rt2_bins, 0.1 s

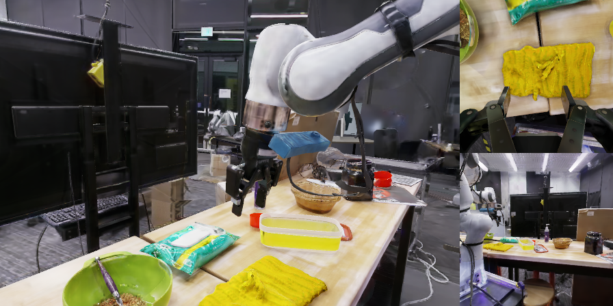R 403 250 207, 16 3 -99, 14 -99 0, 66. Camera -21 611 420, 80 -58 -18, -58 -81 3

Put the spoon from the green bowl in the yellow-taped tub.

0 129 134 127 128 127 129 64
